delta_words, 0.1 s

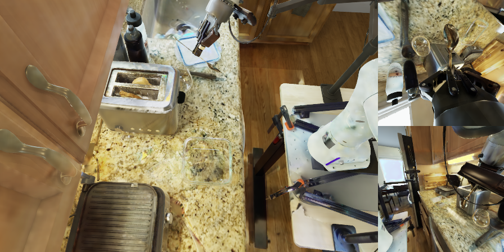R 29 582 571, -46 75 -48, 24 -41 -88, 10. Camera 828, 0 89 46, 100 0 0

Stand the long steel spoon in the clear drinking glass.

R left 50 down 3 away 24 tipaway 4 cw 4 tipleft 8 close 10
